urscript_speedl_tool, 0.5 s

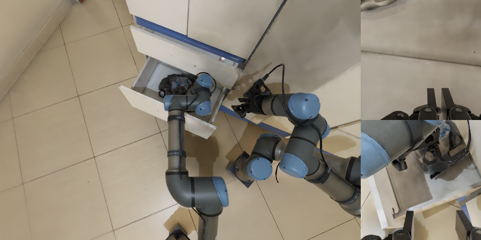R 251 767 279, -37 86 34, 69 2 72, 42. L 7 1086 346, -37 91 -21, 88 26 -40, 8. Camera 1269, 0 97 26, 100 0 0

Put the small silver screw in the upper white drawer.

speedl(in_tool([0.000, 0.000, 0.000, 0.00, 0.00, 0.00]), a=5) # right
rq_move(134) # right
speedl(in_tool([0.005, 0.001, -0.002, 0.00, 0.00, 0.00]), a=5) # left
rq_move(255) # left
